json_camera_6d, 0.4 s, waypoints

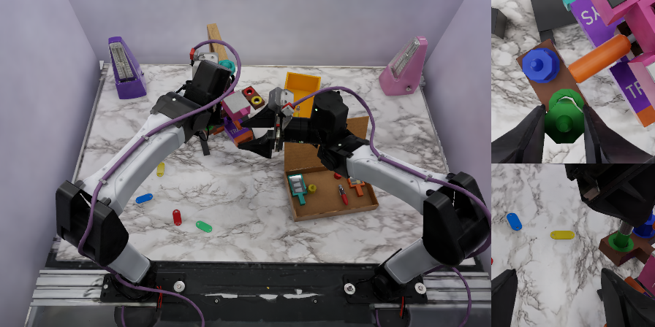R -3 -68 821, -99 -8 8, 10 -92 38, 50. L -97 -127 882, -4 -34 94, 100 -2 3, 21. Camera 936, 1 -50 -87
{"right": {"position": [-0.003, -0.068, 0.821], "rotation": [-0.043, -0.387, -0.921, 0.099, -0.919, 0.382], "gripper": 0.050}, "left": {"position": [-0.097, -0.127, 0.882], "rotation": [-0.010, -0.941, -0.339, 0.999, -0.024, 0.035], "gripper": 0.021}}

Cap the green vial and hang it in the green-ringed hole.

{"right": {"position": [-0.003, -0.068, 0.820], "rotation": [-0.047, -0.386, -0.921, 0.094, -0.920, 0.380], "gripper": 0.050}, "left": {"position": [-0.100, -0.117, 0.907], "rotation": [-0.009, -0.941, -0.339, 1.000, -0.019, 0.026], "gripper": 0.010}}
